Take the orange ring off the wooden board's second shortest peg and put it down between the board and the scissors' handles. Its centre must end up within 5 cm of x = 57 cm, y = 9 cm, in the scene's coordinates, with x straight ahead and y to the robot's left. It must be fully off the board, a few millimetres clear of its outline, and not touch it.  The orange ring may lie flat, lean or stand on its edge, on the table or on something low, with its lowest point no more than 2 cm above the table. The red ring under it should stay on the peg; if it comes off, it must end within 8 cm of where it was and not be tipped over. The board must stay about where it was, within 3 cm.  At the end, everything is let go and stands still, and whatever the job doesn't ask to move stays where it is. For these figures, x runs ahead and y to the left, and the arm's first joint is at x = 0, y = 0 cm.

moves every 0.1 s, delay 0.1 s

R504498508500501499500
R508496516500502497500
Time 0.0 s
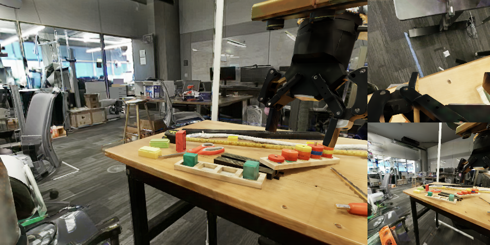C512 R539527327472595486447497585079e452415302

R515495529501504495500
R521494540501506494500
R520496539501506494500
R521498542501506494500
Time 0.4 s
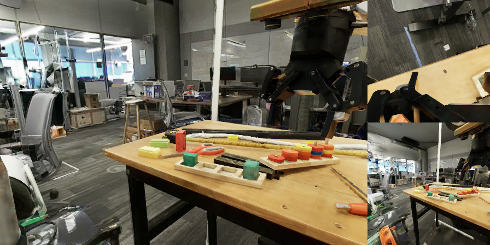C512 R542525334476596487448499586079e453416303

R523500544501507494500
R525501547502508494500
R520501537501507495500
R521503538501507495500
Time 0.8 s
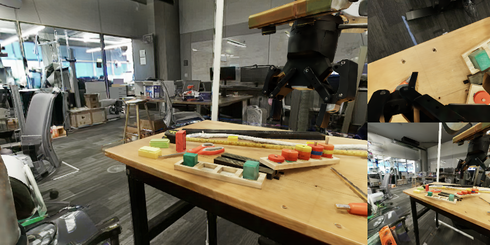C512 R548525345482598489452501588079e456416307

R522504540502507494500
R524505545502508494500
R519504537502506495500
R520507538501506495500
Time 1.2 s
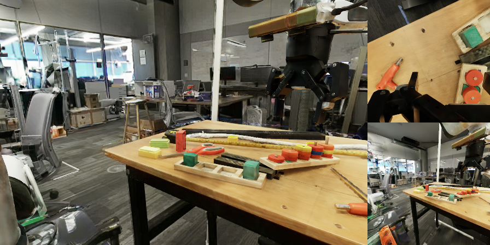C512 R553526355487599491457503590079e460418311

R520509537501506495500
R519509537502506496500
R518509534502506496500
R513507525501505497500
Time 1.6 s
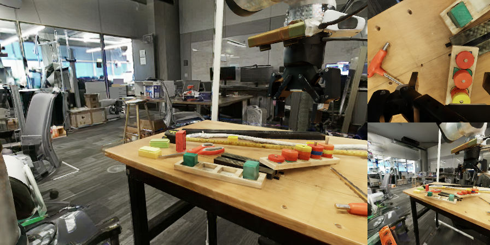C512 R558528365492599492461504592079e464420315

R511506521501504499500
R510506518501503499500
R509506518
R508506517
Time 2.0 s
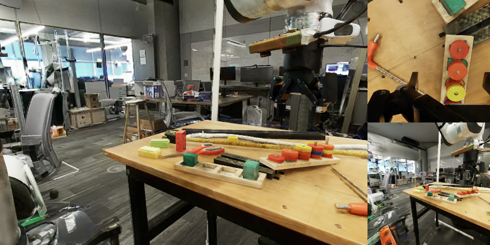C512 R561530369493599492462504593079e467422319

R507505516
R506506515
R506506514
R505507514
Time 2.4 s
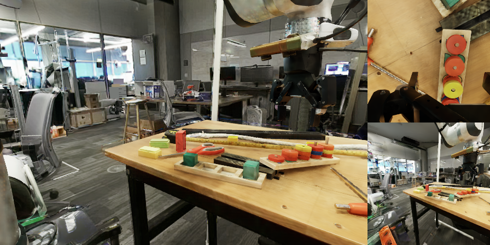C512 R562532372493599492463505593079e469423320

R504505512
R503503510
R502501509
R502500508
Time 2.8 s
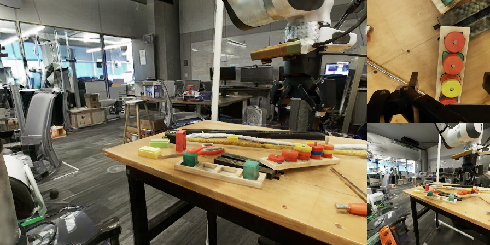C512 R563533373493599492463505593079e470424322

R501500506
R501501504
hold
hold
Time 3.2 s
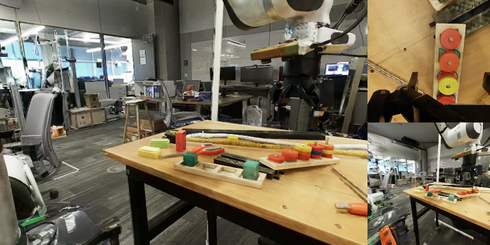C512 R564533375494600493464504593079e470424322

hold
hold
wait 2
R499507502502500501473
R499515504503501502473
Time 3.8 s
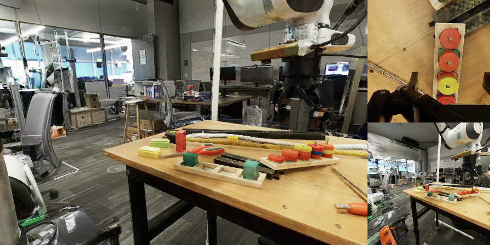C512 R564533375493600494465504593079e471425323

R498524504504501502475
R498528502505500502484
R497528499504499502492
R497523496504499502500
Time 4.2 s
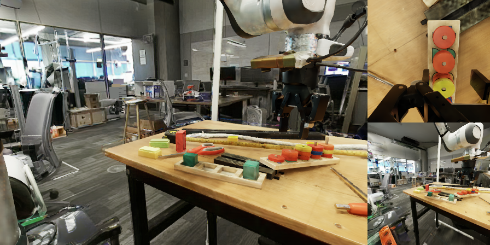C512 R564539378492600498467500595052e473426324

R497518495503498501500
R496514495502497500500
R496511495502497500500
R495510496502497500500
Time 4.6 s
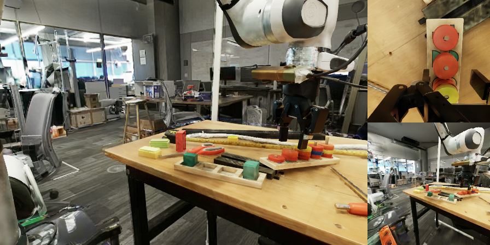C512 R564545378491600499469498595052e475427325

R495510495502497501500
R495510495501497501500
R496509495501497501500
R496507495501497500500
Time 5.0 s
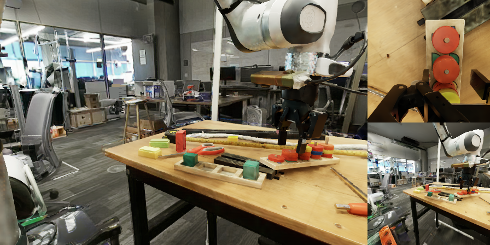C512 R563547378491600500469498595052e475428326

R497505495501497500500
R496503495501497500500
R496502495501497500500
R496501495501497500500
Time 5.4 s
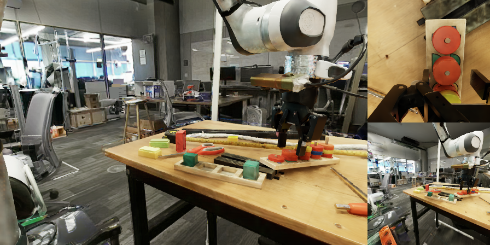C512 R563548378491600500469498595052e476428326

R496501495501497501500
R496501495501497501500
R497499496
R498498498
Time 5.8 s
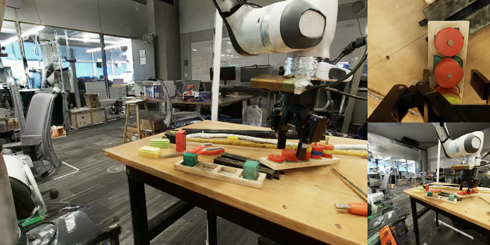C512 R563549377491600500467497594052e476428326

R498497499
R498497500
R498497500
R499498500
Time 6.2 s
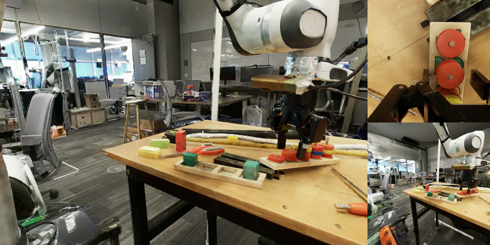C512 R563549377491600500466496594052e476428325

hold
hold
hold
hold
R500501500500500500460
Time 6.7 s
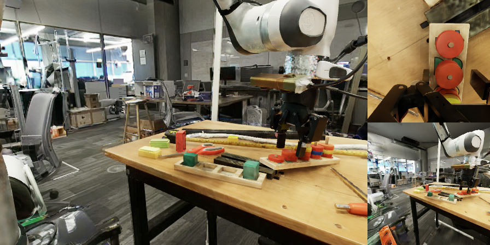C512 R562548377491600501466496594052e475428325

R500501500500500500460
R500501500500500500460
R500500500500500500460
R500500500500500500465
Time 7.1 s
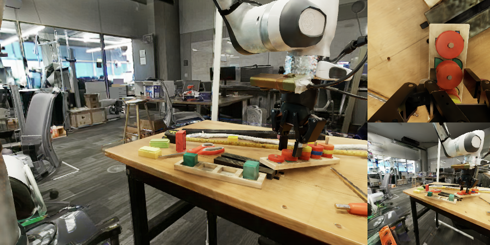C512 R562548377491600501466496594035e475428325

R500500500500500500465
R500500500500500500465
hold
R500499499
R499497499
R499495499
R500492499
R500490499
R500487498
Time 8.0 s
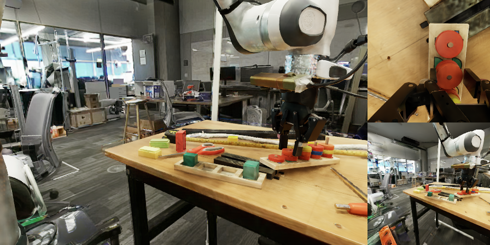C512 R562548377491600501466496594035e475427325

R500484498
R500481498
R500480497
R500481497
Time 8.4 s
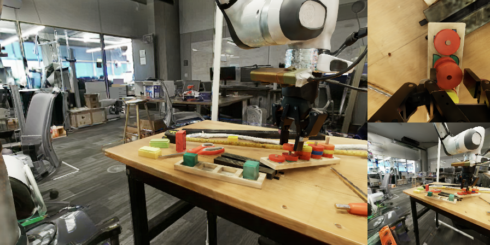C512 R563544377492600502466495594035e474426324

R501485497
R501490497
R501494497
R501496497
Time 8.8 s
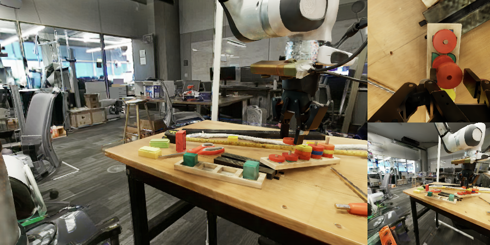C512 R563541377492600502466495594035e472425322

R501497497
R501497497
R502497498
R503498499
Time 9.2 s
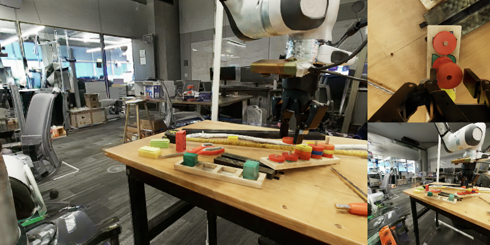C512 R562540377491600502466495594035e472425322

R503500499
R503502499
R503503499
R502503500
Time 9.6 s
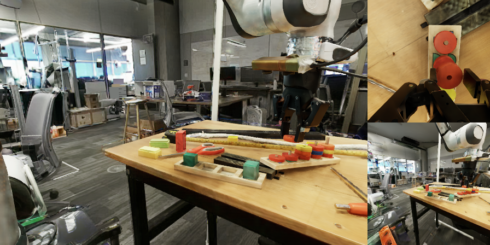C512 R563539377490600501466495594035e472425322

R501502501
hold
hold
hold
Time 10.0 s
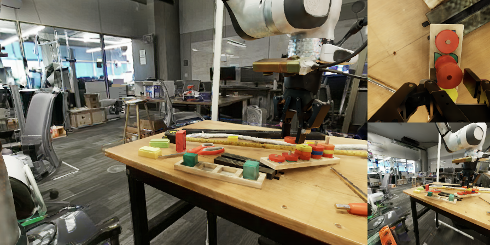C512 R563540377490600501465496594035e473426323

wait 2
R493500507500501499490
R487500514
R478500524500500497490
R471501531500500496490
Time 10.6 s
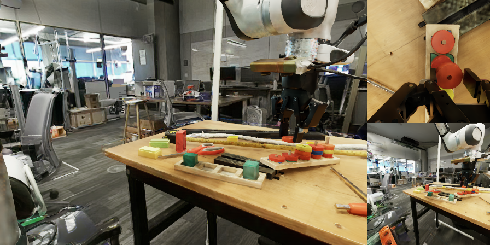C512 R562540379490600500466497594035e473426324

R472501528501500496490
R469503528501501495490
R468504527502501494490
R466505528502501494490
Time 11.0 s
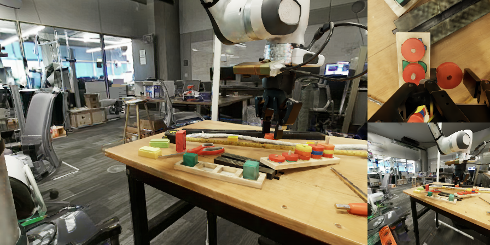C512 R554541389493600499465499594035e470426326

R472504520502501495490
R472509520502501495490
R474514518502501495490
R475517519502500495490
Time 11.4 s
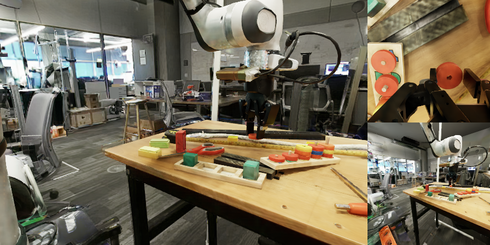C512 R547544398496600498465500594035e468425328

R480514513502500496490
R485516510502500497490
R490518507502501498490
R493519506502501498490
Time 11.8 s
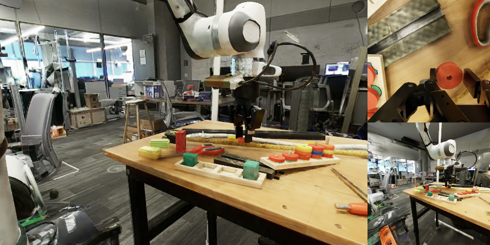C512 R541548402498600498465501593035e467426330

R495516505502501498490
R495515504503501498490
R496513503503501498490
R496512502
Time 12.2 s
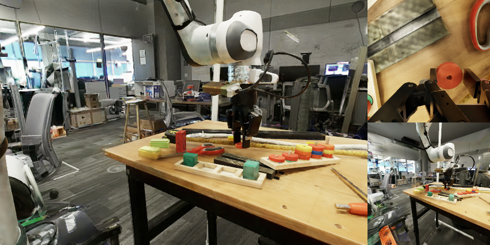C512 R540552403499600498465501594035e468427332

R496510502
R496510502
R496510502
R496510502
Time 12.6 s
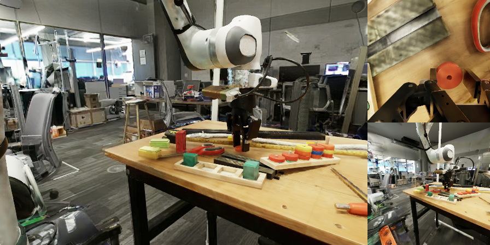C512 R540554404499600498465501594035e468427332

R496509502
R496507502
R496505502
R496503502
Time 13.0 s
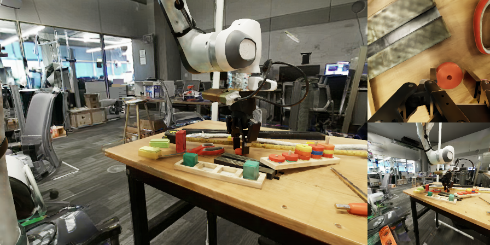C512 R540556404499600498465501594035e469428333

R496502501
R496502500
R497500499
R497499499
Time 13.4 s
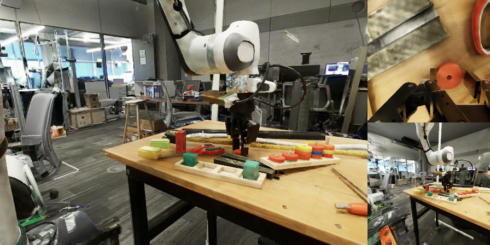C512 R540557404500600500465500594035e469428333

R497499498
R497499498
R498499498
R499499499
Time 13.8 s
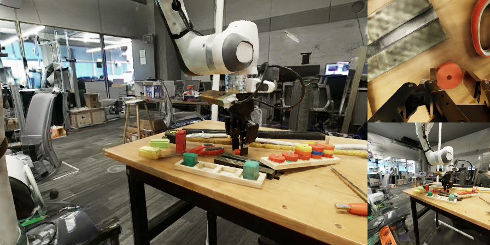C512 R539557404501600500465500594035e468428333

hold
R500499500500500501515
R501499500500500501515
R501499500500500501515
